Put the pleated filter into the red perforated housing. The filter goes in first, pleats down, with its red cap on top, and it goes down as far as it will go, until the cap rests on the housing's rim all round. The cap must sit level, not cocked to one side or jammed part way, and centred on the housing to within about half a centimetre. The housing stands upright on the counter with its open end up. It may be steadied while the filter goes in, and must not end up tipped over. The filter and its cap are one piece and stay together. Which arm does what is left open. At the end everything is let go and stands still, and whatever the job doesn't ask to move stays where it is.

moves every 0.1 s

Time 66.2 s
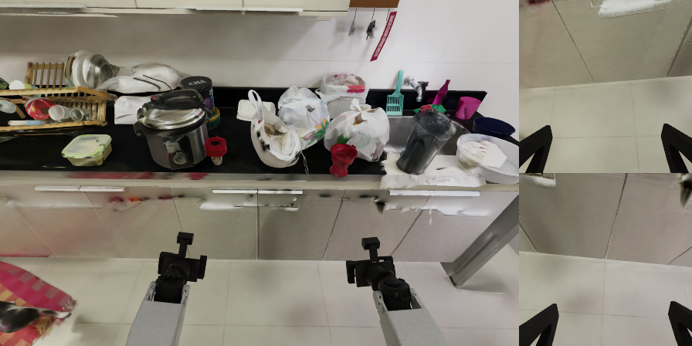C540 R586686362504561579599487505089e582655210 L445686365492562578599516498089e451655213 E500540

L492491499498505502463 B500500498
R501495502 L486485496495509504463
R500495502 L468470494492515508476
R500497502 L455460494491519510500
L451451493488525512500e386456516
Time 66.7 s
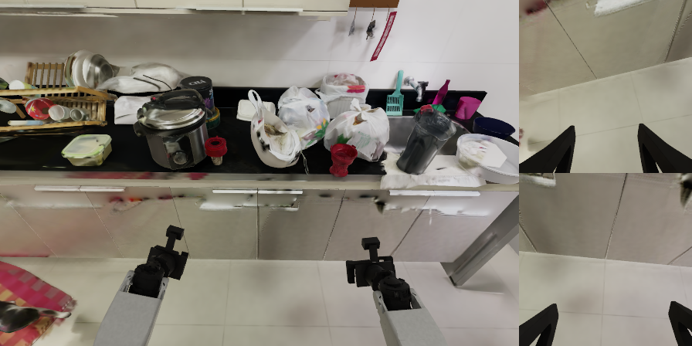C540 R586686362504561579599487505089e582655210 L436678363499567574596522481051e432650215 E500540

L443441491486530514500e367436521
L436433488482535516500e353413526
L427424485479539518500e342388530
L415413482477544521500e335363534
L404403479474548524500e334341537
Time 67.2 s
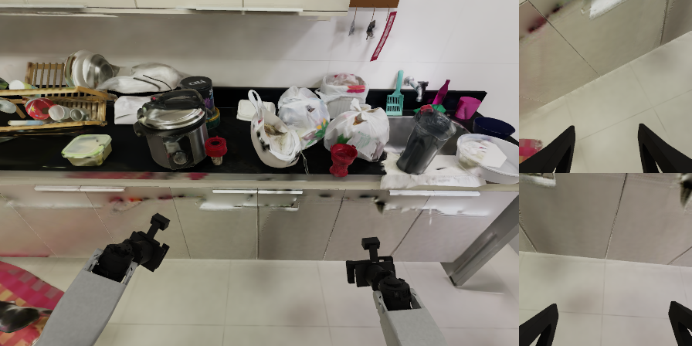C540 R586686362504561579599487505089e582655210 L427667363509573568587527459051e407639219 E500540

L394393475471553526500e338322539
L383383471468557529500e346310540
L375378468467559531500e359308540
L374382466467555530500e375318535
L363377462466556532500e388322533
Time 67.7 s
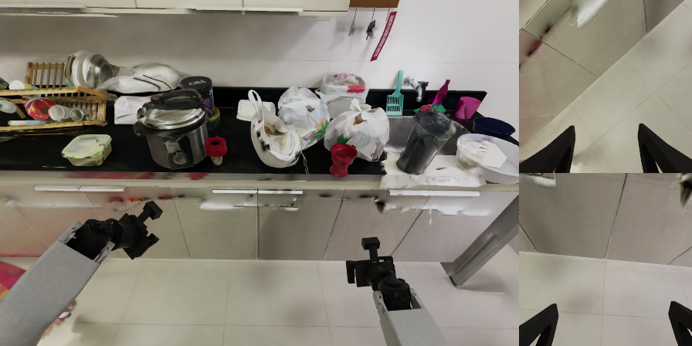C540 R586686362504561579599487505089e582655210 L423656365519578560571531437051e386621227 E500540

L360380460466553532500e403335528
L347370456464557535500e416342528
L334361453462560537500e429353529
L341370454465553535500e442370523
L332364452465554537500e454384523
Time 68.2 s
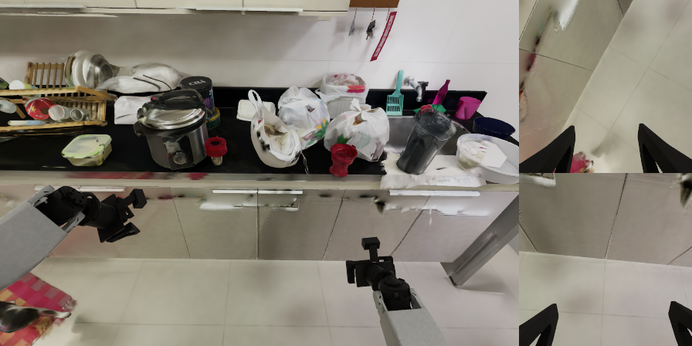C540 R586686362504561579599487505089e582655210 L414642363525586544545530416051e371599235 E500540

L342377454468547534500e464402517
L340375453468548535500e473416520
L346379454469546534500e481429521
L353383455470544533500e487440522
L366394459473539530500e490446521
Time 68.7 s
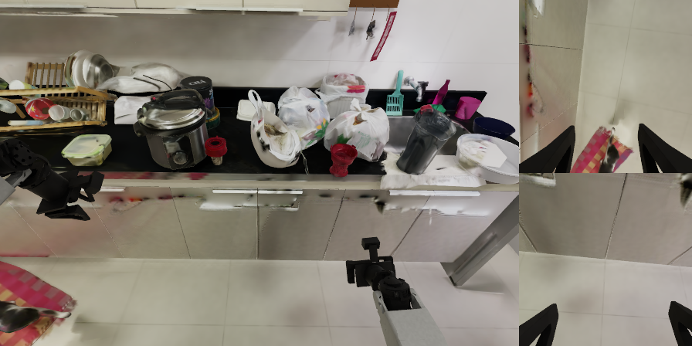C540 R586686362504561579599487505089e582655210 L392623359520595523510521403051e365581240 E500540

L379404463476535527500e491448518
L397420467480528524500e493457514
L413434472483522520500e495465511
L429446478487515516500e496472508
L447459484491510512500e497480505
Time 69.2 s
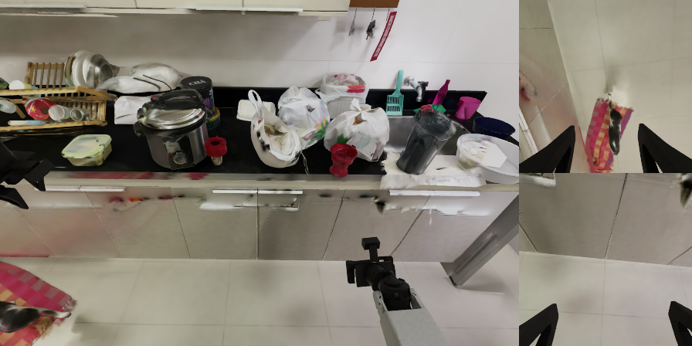C540 R586686362504561579599487505089e582655210 L370606352505600503482504402051e363572243 E500540

L466472490495505508500e498487503
L486487498
L498502500
L501507500
L501506500
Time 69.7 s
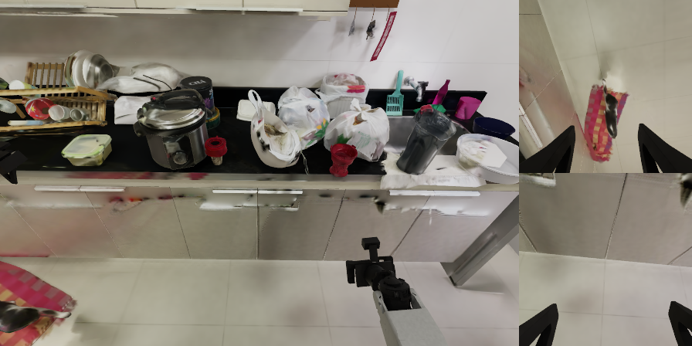C540 R586686362504561579599487505089e582655210 L363599350500600501480501402051e363568243 E500540

L501505500
L501505500
L501504500
L500502501
hold
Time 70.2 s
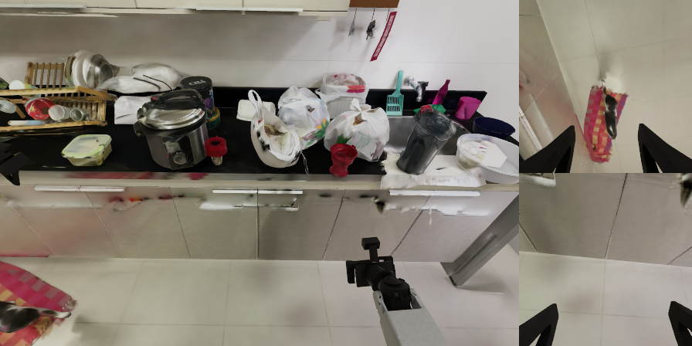C540 R586686362504561579599487505089e582655210 L363600350500600501480501402051e363569244 E500540

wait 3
B505499495
B510498491
B514497487
B518497484
B519496484
B520496483
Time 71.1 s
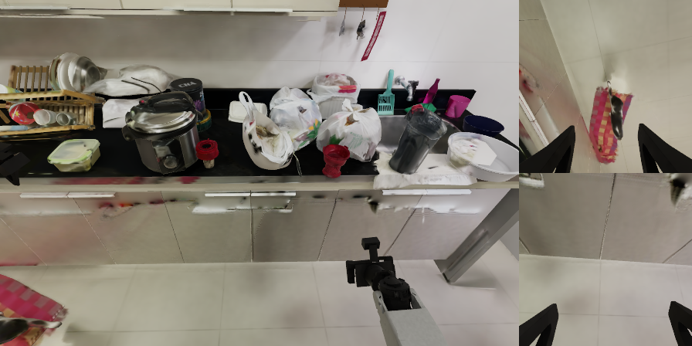C540 R585687361505561579599487504089e580656210 L362602350500600501480501402051e361570244 E500540

B520496484
B520496484
B520496484
B520495484
B520495484
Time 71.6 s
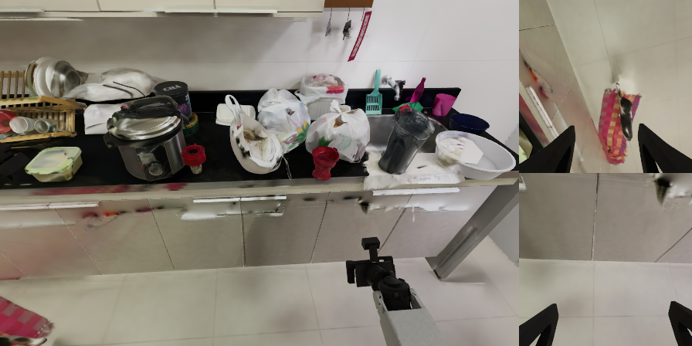C540 R585686364505561579599487504089e580655212 L363600353500600501480501402051e362569247 E500540

B520495484
B520496484
B520496484
B520496484
B520496484
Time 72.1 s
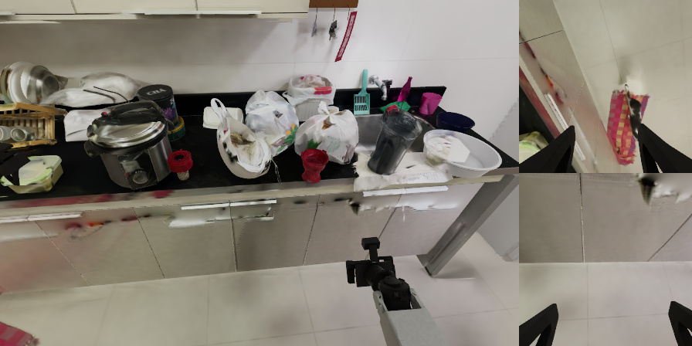C540 R586684363505561579599487503089e580652212 L363598354500600501479501402051e361566248 E500540

B520496484
B520496484
B520495484
B520495484
B520495484
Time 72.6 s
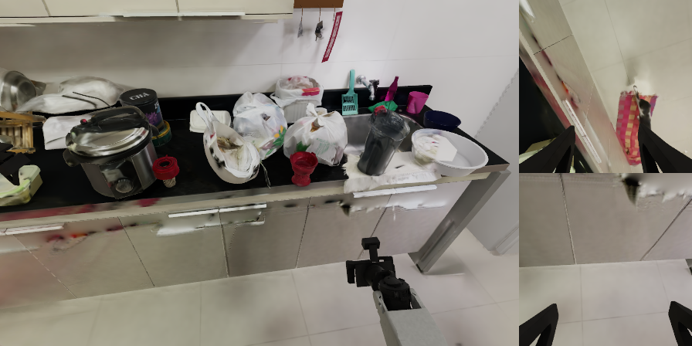C539 R587687367504561579599487504089e582656215 L364601355500600501480501402051e363570249 E500540

B520496484
B520496484
B520496484
B520496484
B520496484
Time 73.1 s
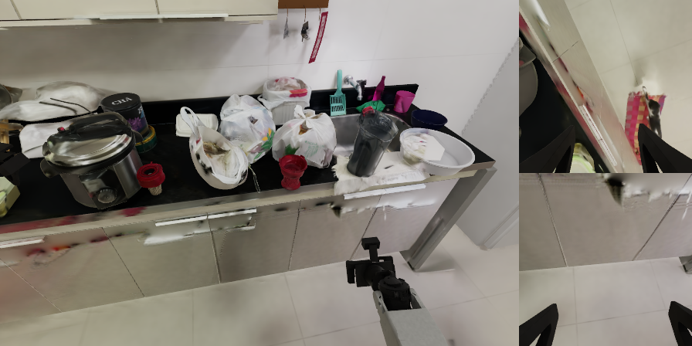C541 R586688362504561579599487504089e582656210 L363602350500600501480501402051e363570244 E500540

B520496484
B519496484
B519496484
B520496484
B520496484
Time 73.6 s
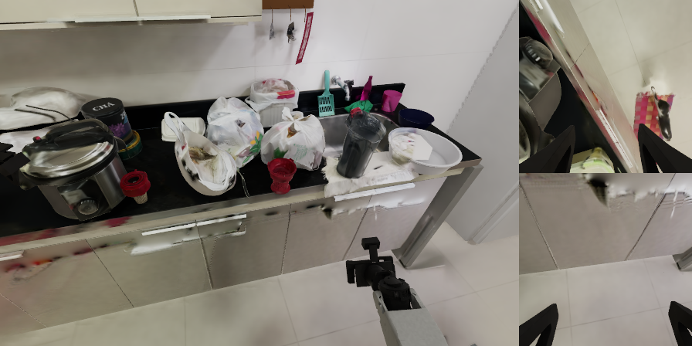C540 R586686361506561579599487503089e579654209 L363600353500600501479501402051e361568246 E500540

B520496484
B520496484
B520496484
B520496484
B520496484
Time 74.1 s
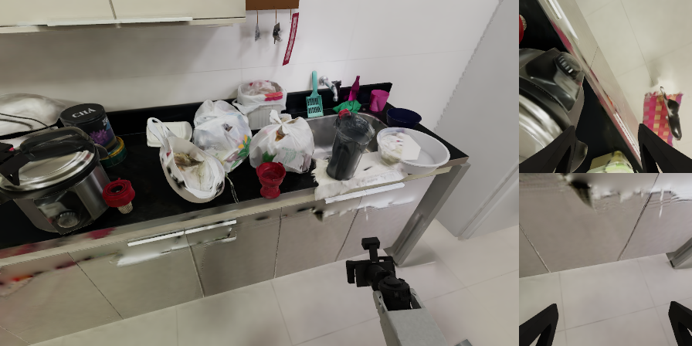C539 R585687363505561579599487503089e579656212 L362601354500600501479501402051e360570248 E500540

B520496484
B520496484
B520496484
B520496484
B520496484
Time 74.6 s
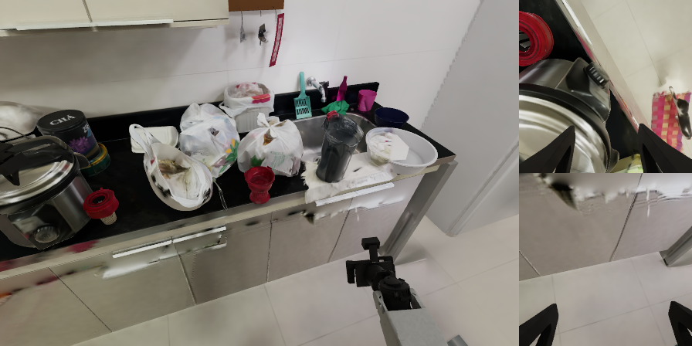C540 R586687365503561579599487506089e583656213 L363601350500600501481501402051e364569244 E500540

B520496484
B520496484
B520496484
B520496484
B520496484
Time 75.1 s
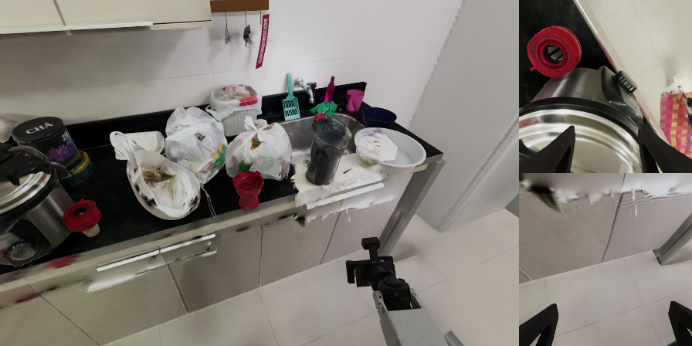C539 R586685362505561579599487503089e580653210 L363599352500600501479501402051e361567246 E500540

B520496484
B520496484
B520496484
B520496483
B515497488
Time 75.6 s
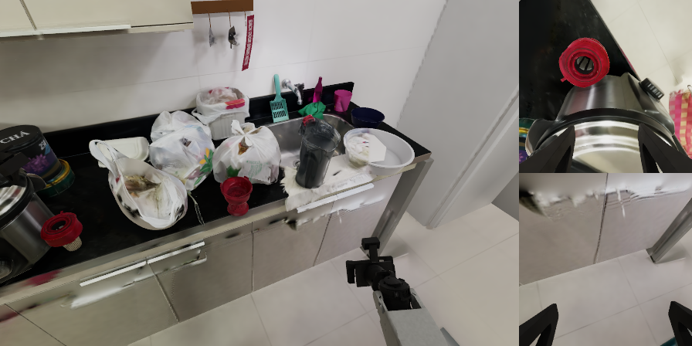C541 R586688361506561579599487503089e579657209 L363602353500600501478501402051e361570246 E500540

B510498493
B506499497
hold
hold
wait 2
L500508498500497503500
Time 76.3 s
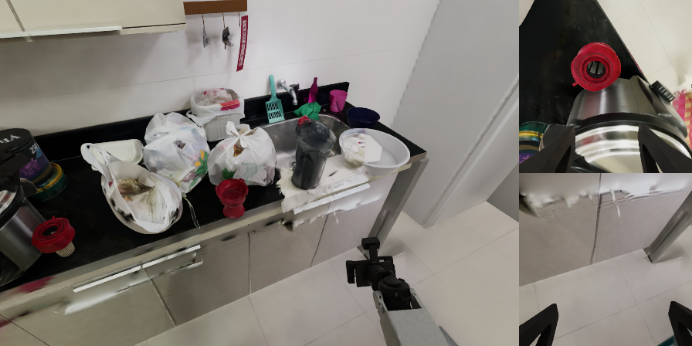C540 R586689362504561579599487505089e582658210 L363604350499600501481501402051e363572243 E500540

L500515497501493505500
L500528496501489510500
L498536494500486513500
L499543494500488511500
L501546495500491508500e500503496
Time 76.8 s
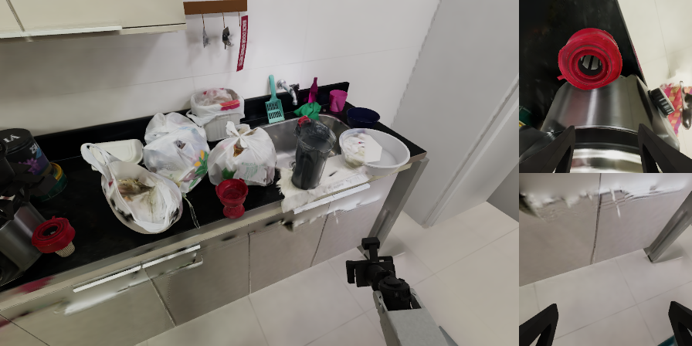C540 R586689362504561579599487505089e582658210 L363619348483599501501501400051e363574240 E500540

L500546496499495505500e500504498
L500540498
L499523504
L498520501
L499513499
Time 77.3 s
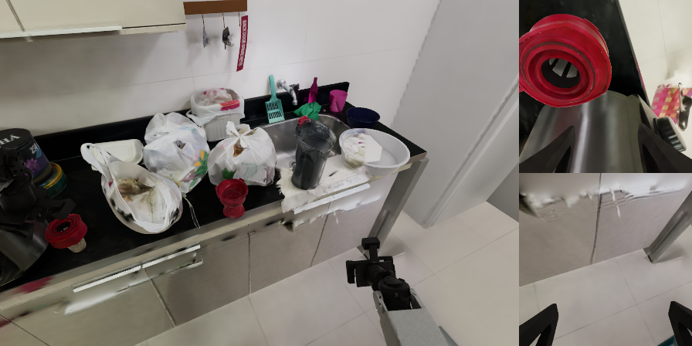C540 R586689362504561579599487505089e582658210 L363635347480598500504500400051e363576240 E500540

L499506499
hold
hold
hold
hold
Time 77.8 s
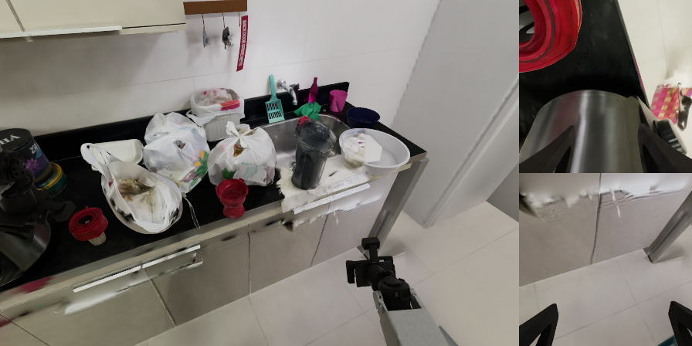C540 R586689362504561579599487505089e582658210 L363636347480598500504500400051e363576240 E500540

hold
hold
L507501505500503497500
L514501509500506495500
L525501516500511491500
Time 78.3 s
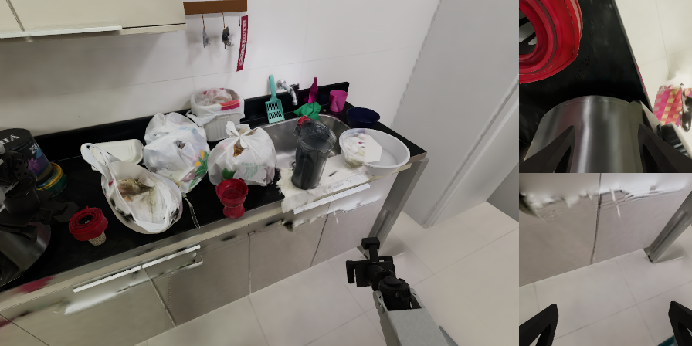C540 R586689362504561579599487505089e582658210 L366637349483599499498499400051e364578241 E500540

L533500519499514489500
L531498520500513489500
L528497518500511491500
L520498513500508493500
L515498509500506495500
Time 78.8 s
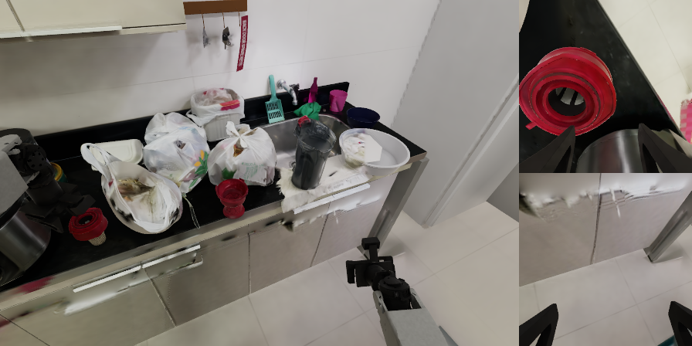C540 R586689362504561579599487505089e582658210 L378638356498600501479500402051e367582248 E500540

L508498505500503497500e501496506
L503497502e499494503
L500495502
L498495502
L498497500
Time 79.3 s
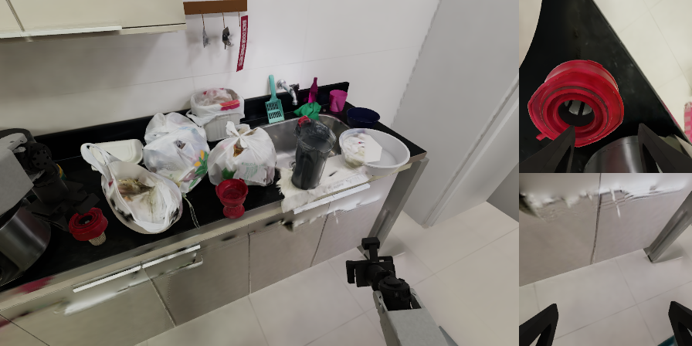C540 R586689362504561579599487505089e582658210 L380638357500600500477500403051e368581250 E500540

L499497500
L500498500
hold
hold
hold
L500506501
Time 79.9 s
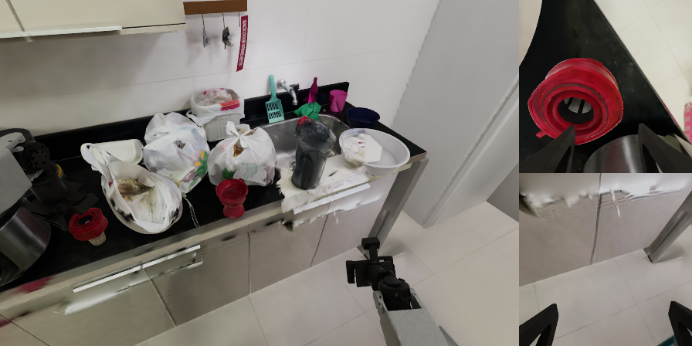C540 R586689362504561579599487505089e582658210 L380638357500600500478500403051e368581249 E500540

L500513501
L500519500
L500521499
L502522498
L502521498
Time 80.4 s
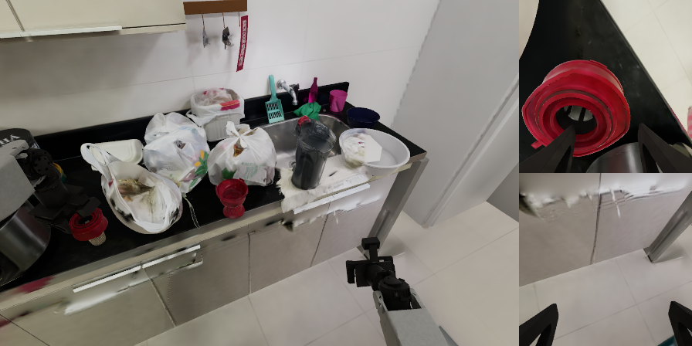C540 R586689362504561579599487505089e582658210 L379642358501600502478502402051e368583249 E500540

L501513498
L500507499
L500504499
L500503500
L500503500
L500503500
L501503499
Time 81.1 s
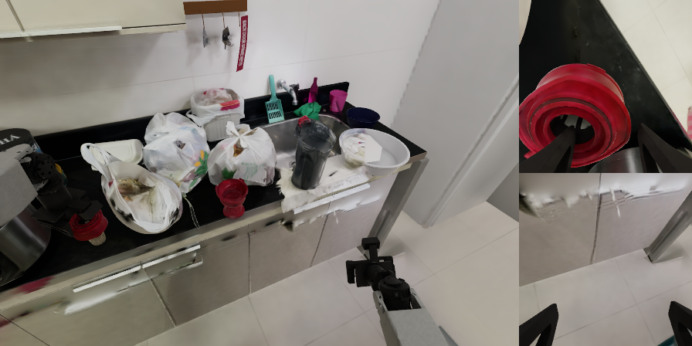C540 R586689362504561579599487505089e582658210 L380645358501600501478502402051e369583250 E500540

L500502499
L500502499
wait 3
L500502500
L500503500
L500503500
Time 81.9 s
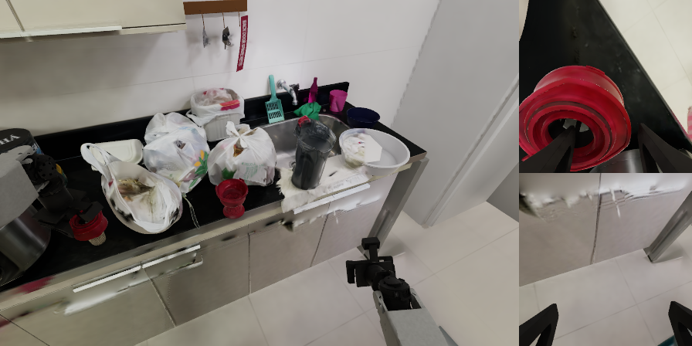C540 R586689362504561579599487505089e582658210 L380646358501600501478501402051e369584250 E500540

hold
L500500500500500500495
L500500500500500500495
L500500500500500500492
L500500500500500500492
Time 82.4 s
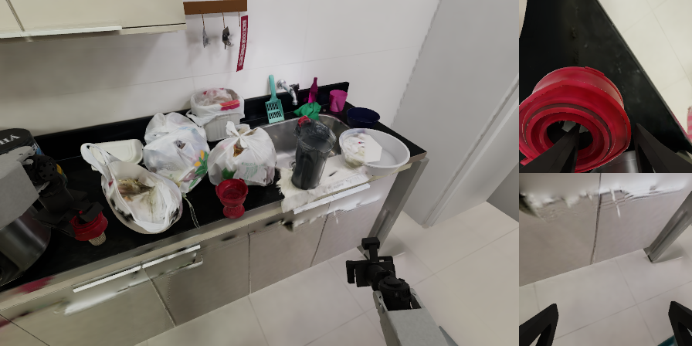C540 R586689362504561579599487505089e582658210 L380646358501600501478501402042e369584250 E500540

L500500500500500500492
L500500500500500500492
L500500500500500500492
L500500500500500500492
L500500500500500500492
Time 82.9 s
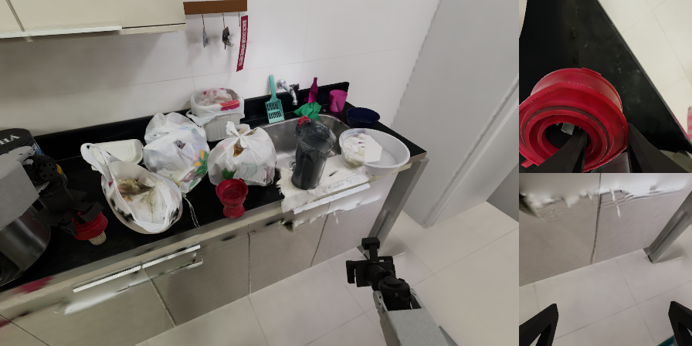C540 R586689362504561579599487505089e582658210 L380646358501600501478501402032e369584250 E500540

L500500500500500500495
L500500500500500500495
L500487500500500500506
L500474500
L500456497
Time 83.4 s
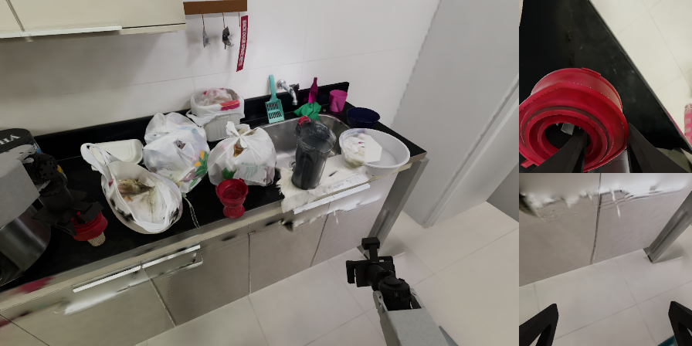C540 R586689362504561579599487505089e582658210 L380644356500600499477499403032e368583249 E500540

L501438499
L501428495
L503429491
L507434487
L509436487e492474494
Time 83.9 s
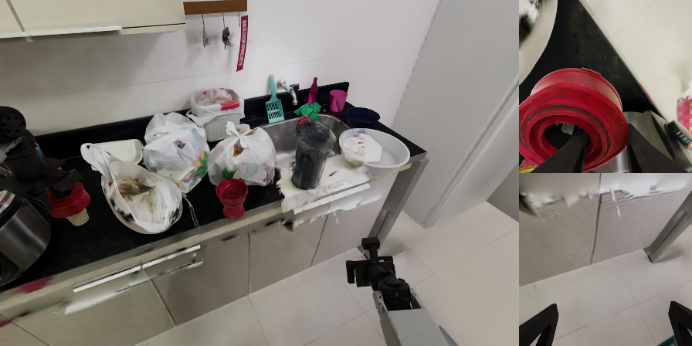C540 R586689362504561579599487505089e582658210 L382616353500600499477499403032e365574247 E500540

L523441495e497479504
L534440501
L551451510502499500500
L564459518501498499500e509469533
L580465526501497499500e516470545
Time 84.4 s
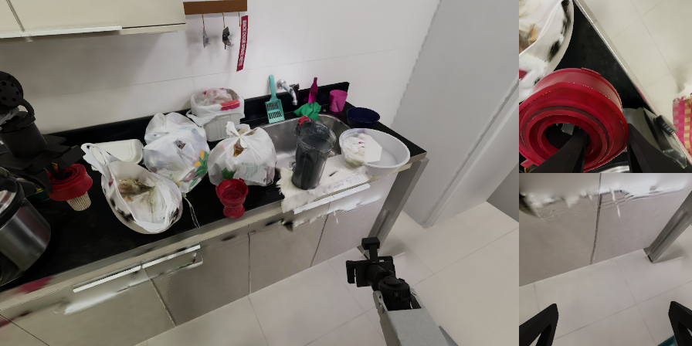C540 R586689362504561579599487505089e582658210 L392600352500600499479499402032e365566251 E500540

L593468533502497500500e523473556
L604470539502497500500e530474565
L612474543502497500500e537476572
L615478545502498500500e543476575
L613481545502498500500e547477574
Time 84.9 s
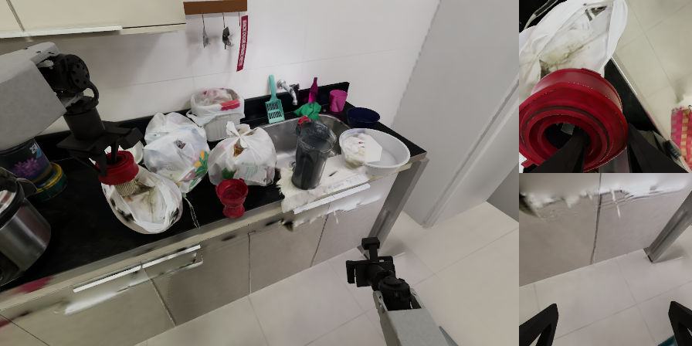C540 R586689362504561579599487505089e582658210 L420597362500600499483499401032e373561267 E500540

L606483543e550478570
L598486540502498500500e551479564
L593489538501497500500e553480560
L590491537e556480556
L588495535501498500500e558481553
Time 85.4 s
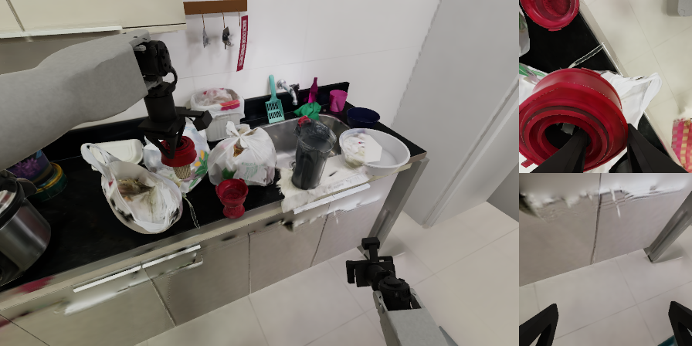C540 R586689362504561579599487505089e582658210 L453595376500600500486500401032e391555289 E500540

L587497534501497500500e561482550
L579511531e557490543
L571525528e554499536
L550538518e539509524
L529544508e523517513
